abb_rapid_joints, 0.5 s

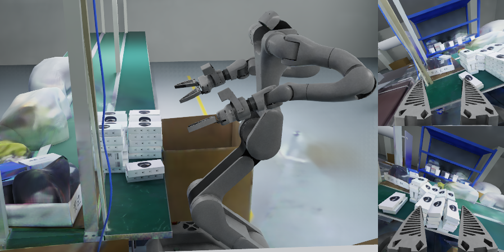R joints -155 6 5 -168 -21 -24 17, 365 -260 298, 93 -1 -36, 11 -94 31, 119. L joints 168 44 -23 -166 -25 20 34, 362 249 301, 93 -2 -36, -13 -95 -28, 119. Camera 540 1843 896, -10 -93 -34, -99 11 0
T_ROB_R: MoveAbsJ [-154.8,6.0,4.7,-168.0,-21.3,-24.2,16.9], vmax, fine, tool0;
T_ROB_R: g_MoveTo 118.8;
T_ROB_L: MoveAbsJ [168.4,44.3,-23.3,-166.4,-25.4,19.6,33.5], vmax, fine, tool0;
T_ROB_L: g_MoveTo 119.1;

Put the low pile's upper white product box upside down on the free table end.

T_ROB_L: MoveAbsJ [156.4,49.0,-6.5,-155.0,-19.5,10.8,35.5], vmax, fine, tool0;
